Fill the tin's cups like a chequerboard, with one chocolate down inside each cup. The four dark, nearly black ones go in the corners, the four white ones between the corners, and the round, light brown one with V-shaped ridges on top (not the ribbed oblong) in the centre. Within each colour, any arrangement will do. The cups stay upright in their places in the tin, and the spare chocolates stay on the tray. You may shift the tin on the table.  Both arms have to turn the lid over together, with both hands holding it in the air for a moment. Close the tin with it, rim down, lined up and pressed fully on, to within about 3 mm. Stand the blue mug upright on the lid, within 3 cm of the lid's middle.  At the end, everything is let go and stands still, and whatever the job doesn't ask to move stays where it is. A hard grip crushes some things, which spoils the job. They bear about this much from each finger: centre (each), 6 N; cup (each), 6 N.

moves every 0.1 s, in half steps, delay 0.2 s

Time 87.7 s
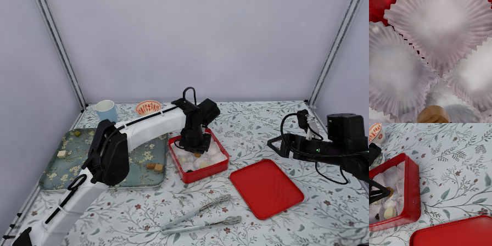C541 R573631367449552568584548526092 L511661387512596526595497469028

L502482504
L500492502
hold
L498508500
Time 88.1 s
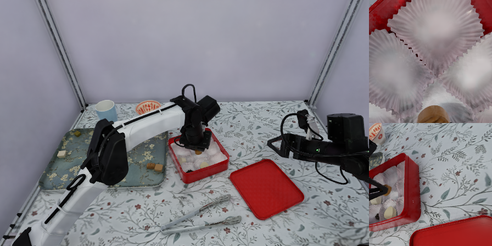C541 R573631367449552568584548526092 L512658387514595528595495469028

L498510500
L498508500
L498508500
L498508500
L498508500
L498508500
L498508500
L496516500498498504500
L494526498
L494534496496500506500
L492542495495500508500
L492548493493500510500
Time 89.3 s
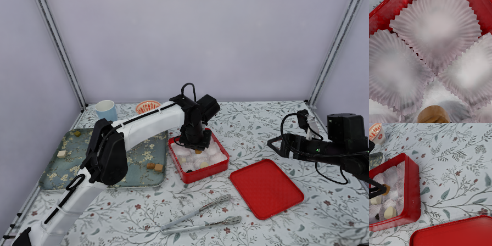C541 R573631367449552568584548526092 L511657387514595528595495470028

L490556493493500512500
L490554493493500510500
L492550493493500510500
L492540495495500508506
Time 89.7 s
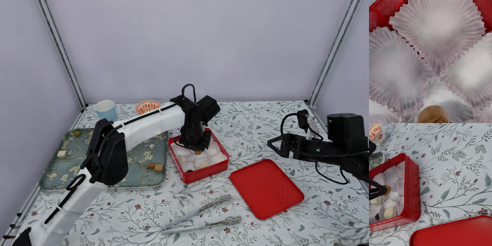C541 R573631367449552568584548526092 L511659387513595527595496470028

L494540496495500508506
L494538496495500508505
L494538496495500508500
L494534496496500506500
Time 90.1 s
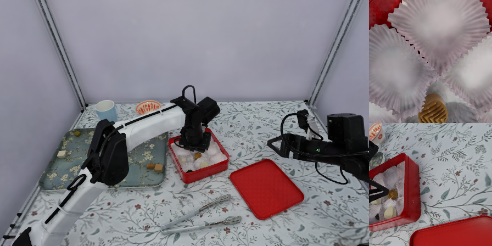C541 R573631367449552568584548526092 L511659387512596527595496470033

L496520496
L500504498
hold
L502474500504500496500
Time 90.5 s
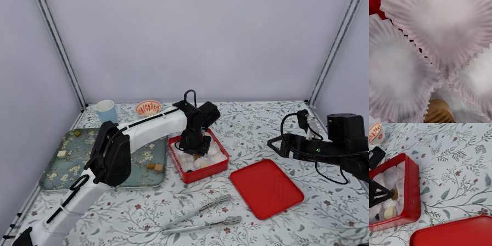C541 R573631367449552568584548526092 L510664386509596525595498470034

L506448502507500492500
L508420505511500487500
L510390507515500483500
L505364508519500479500
L499350510522498475500
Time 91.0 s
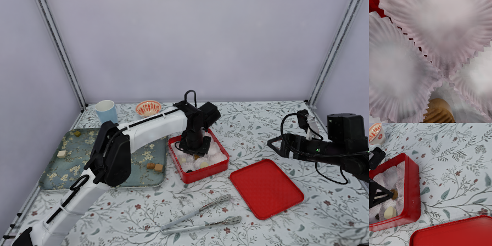C541 R573631367449552568584548526092 L510664386509596525595499470034

L463374514519490481500
L431404520517484485500
L390436527515474491500
L357452543514466493500
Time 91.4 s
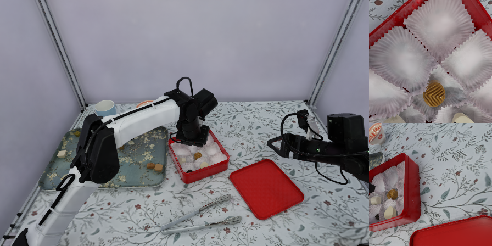C541 R573631367449552568584548526092 L508649385515594531595495470034

L340456554516460493500
L338454556521460491500
L342454550520460493500
L345458546520462493500
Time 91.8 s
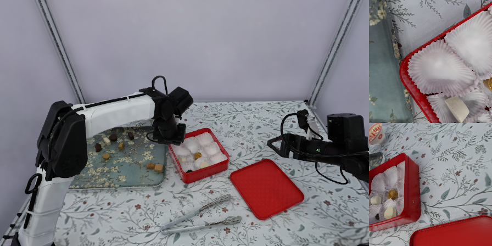C541 R573631367449552568584548526092 L485648386507594532599498485034

L345460546520462495505
L339468542518462497505
L337470540518462499500
L335470537518464501500
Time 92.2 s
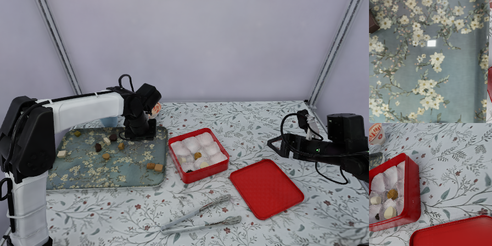C541 R573631367449552568584548526092 L460646390498593536600500505037

L335470535516466501500
L335472535516466503500
L352478533516472505500
L366486527514476505500
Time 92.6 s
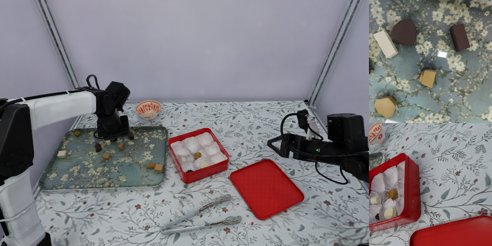C541 R573631367449552568584548526092 L434646394489592537596501527038

L405500520514486505500
L433510518514492503500
L465518514512498503500
L483520517512502501500
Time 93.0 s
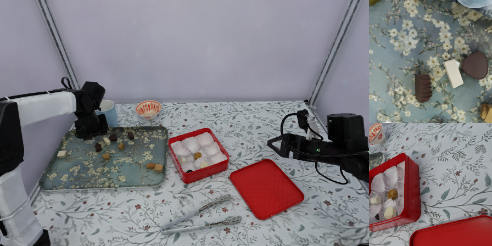C541 R573631367449552568584548526092 L415648397482591536591502540038

L489506519512502501500
L489500517512502501500
L489496513508502501500
L489496509506502502500
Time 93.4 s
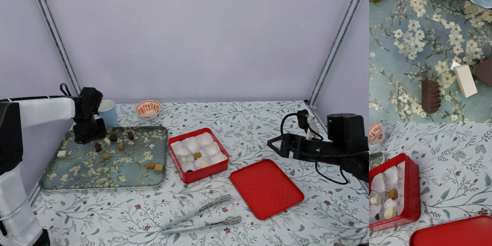C541 R573631367449552568584548526092 L412652397481590538591502542038

L488494507506502502500
L488494507
L490494507
L492492505
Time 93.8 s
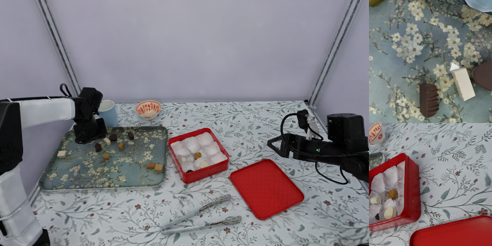C541 R573631367449552568584548526092 L412652398481590540591501541038

L496490504
L500492502
L500494500
L500492500
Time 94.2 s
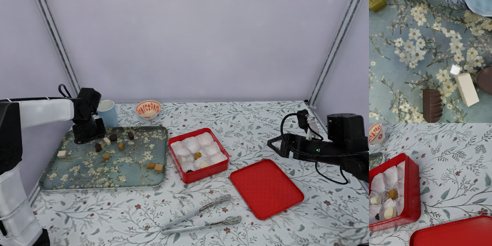C541 R573631367449552568584548526092 L411653398481589541591501541038

L500492500
L500494500
L500496498
hold
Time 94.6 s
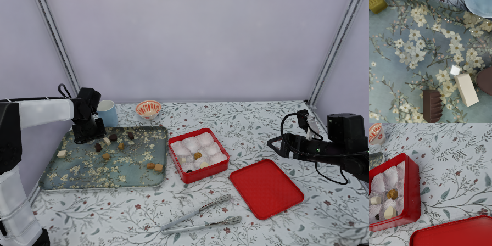C541 R573631367449552568584548526092 L411652399480589541591501541038

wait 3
L496522504498498500500
L493538508498496500500
L493544510
L495554510
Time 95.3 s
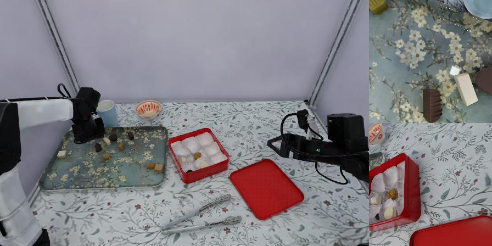C541 R573631367449552568584548526092 L411652398480589542591501541038

L498558506
L498558504
L498548504
L500542506
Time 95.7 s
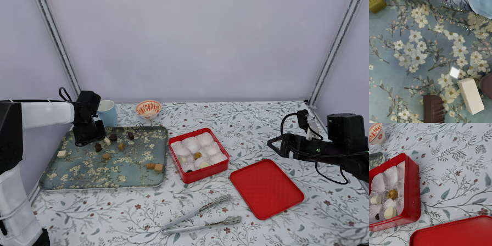C541 R573631367449552568584548526092 L410656399480588542591501541038

L500542506
L500546502
L500548500
L500546500
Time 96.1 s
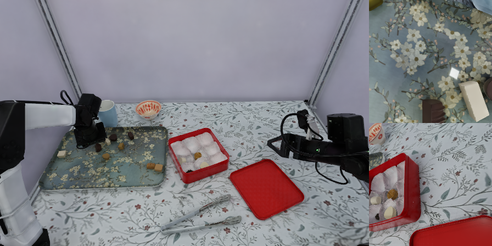C541 R573631367449552568584548526092 L410658400480588543591500542038

L500538502
L500532502
L500530500
L500530498
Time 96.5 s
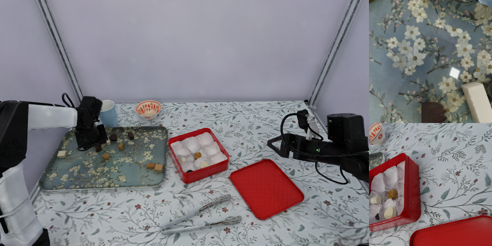C541 R573631367449552568584548526092 L410661400480588543591500542038

L500530498494498500495
L500526498494498500495
L500516498496498500495
L500504500500498500495
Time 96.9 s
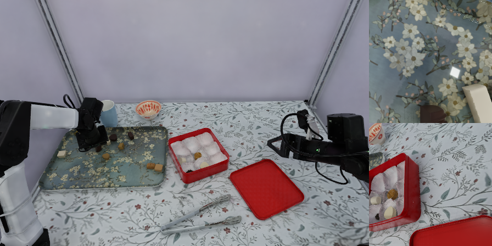C541 R573631367449552568584548526092 L410663400480589542591501542035

L500496502502498498495
L500496502502498498495
L500496500502498500495
L500498500500500500495
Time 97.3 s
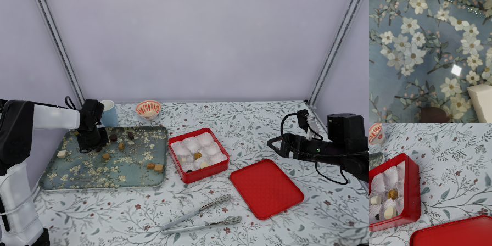C541 R573631367449552568584548526092 L410665399480589540591502542029

L500498500500500500495
L500498500500500500495
L500498500500500500495
L500498500500500500495
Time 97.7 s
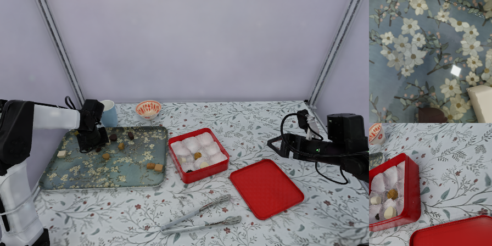C541 R573631367449552568584548526092 L410665400480589541590501543022

L500498500500500500495
L500498500500500500495
L500498500500500500509
hold
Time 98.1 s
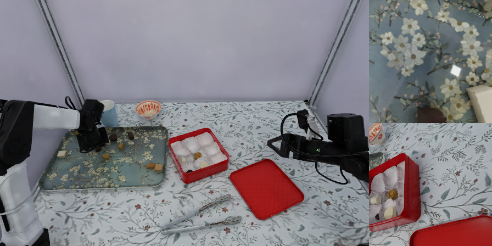C541 R573631367449552568584548526092 L410665400480589541590501543020

hold
hold
L500458500
L500418502
L516386501502508500500
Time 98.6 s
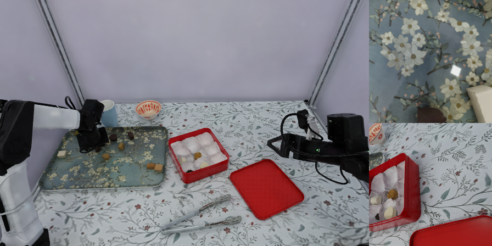C541 R573631367449552568584548526092 L410665400480589541590501543020

L532360504506514498500
L573382493508532497500
L607418481504548496500
L648458469500566498500
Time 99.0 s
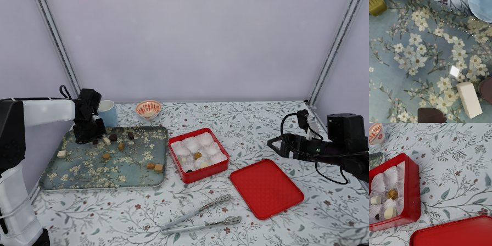C541 R573631367449552568584548526092 L410654400480589541590501543020

L666478469500576496500
L668482467502578496500
L666482469504580494500
L668478473507580492500
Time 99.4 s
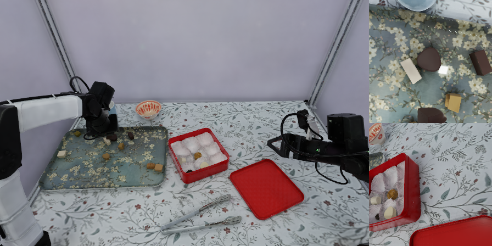C541 R573631367449552568584548526092 L427645398490588547598500521020

L670476475509580491500
L674474479511582491500
L679472484513582489500
L685474488513582489500
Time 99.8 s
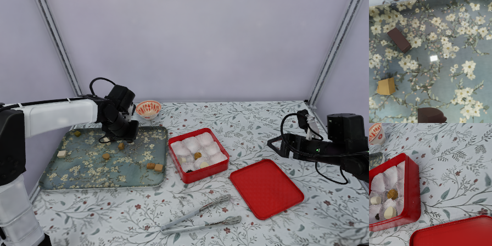C541 R573631367449552568584548526092 L452645392509588546598499481020

L685480484511582489500
L684482480509584491500
L682482478509584489500
L680482472509586491500
